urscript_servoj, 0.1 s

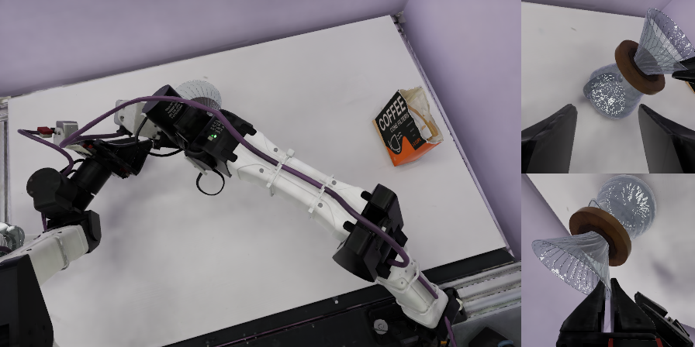R joints 42 138 133 -41 10 -34, 487 69 161, 64 35 -69, -76 41 -50, 4. L joints 0 120 55 61 42 -34, 493 178 123, 74 -67 -5, -52 -62 59, 56. Camera 138 -3 781, 31 -8 -95, -25 -97 0
servoj([0.7312, 2.4040, 2.3296, -0.7196, 0.1743, -0.5932]) # right
rq_move(242) # right
servoj([-0.0057, 2.0893, 0.9603, 1.0627, 0.7380, -0.5912]) # left
rq_move(93) # left

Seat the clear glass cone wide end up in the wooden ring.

servoj([0.7307, 2.4130, 2.3520, -0.7410, 0.1712, -0.5924]) # right
rq_move(255) # right
rq_move(94) # left
